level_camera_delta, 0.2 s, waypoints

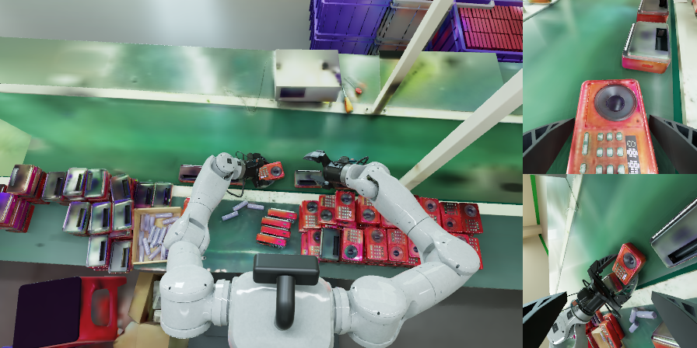R 187 1126 480, -67 61 43, 38 78 -50, 88. L 47 1288 532, 72 66 20, 25 3 -97, 89. Camera 1315, 1 93 38, 100 -1 0

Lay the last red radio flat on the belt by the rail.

R500500500500500500501 L500501500500500500496
